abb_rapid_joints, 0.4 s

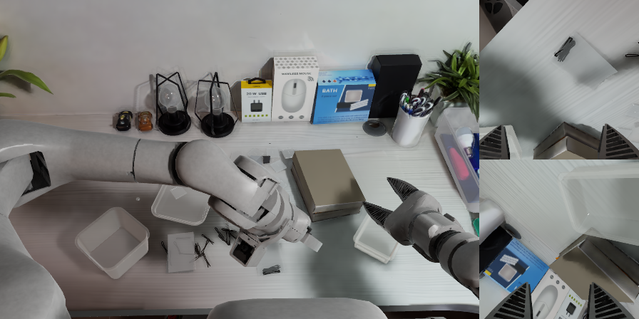R joints -142 -65 29 -150 -147 40 13, 462 -265 138, 83 15 -53, -47 70 -53, 63. L joints 5 40 94 -136 49 -29 -70, 383 -74 125, 37 -33 -87, 67 75 0, 102. Camera -94 39 891, 66 0 -75, -1 -100 -1
T_ROB_R: MoveAbsJ [-142.1,-65.3,29.3,-149.9,-146.8,40.3,12.9], vmax, fine, tool0;
T_ROB_R: g_MoveTo 62.7;
T_ROB_L: MoveAbsJ [4.6,39.6,94.3,-135.8,48.6,-29.0,-69.8], vmax, fine, tool0;
T_ROB_L: g_MoveTo 102.2;

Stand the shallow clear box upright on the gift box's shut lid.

T_ROB_R: MoveAbsJ [-137.0,-51.0,40.7,-138.7,-128.6,40.7,4.4], vmax, fine, tool0;
T_ROB_R: g_MoveTo 64.8;
T_ROB_L: MoveAbsJ [2.7,18.5,97.6,-120.7,46.0,-19.8,-72.4], vmax, fine, tool0;
T_ROB_L: g_MoveTo 111.5;
